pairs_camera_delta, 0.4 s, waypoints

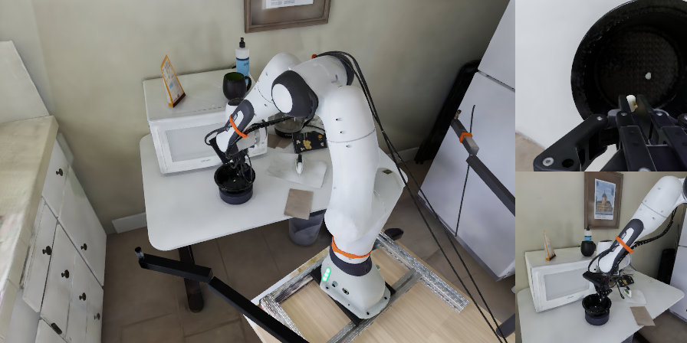R -76 3 1365, -1 72 69, -46 -61 64, 14. Camera 1059, 0 -74 -68

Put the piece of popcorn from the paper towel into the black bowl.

position x=-14 y=+30 z=+26 rotation rx=-0.6 ry=+0.3 rz=-0.2 grip=-1
